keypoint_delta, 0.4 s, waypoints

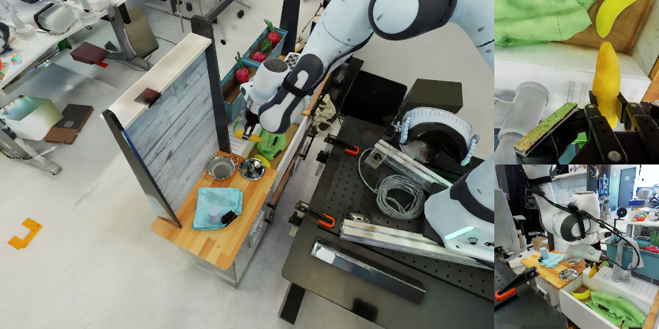R 1 809 689, -24 97 8, -29 1 -96, 21. Camera 854, 0 83 56, 100 0 0

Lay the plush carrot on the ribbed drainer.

R495498499497502476509501516
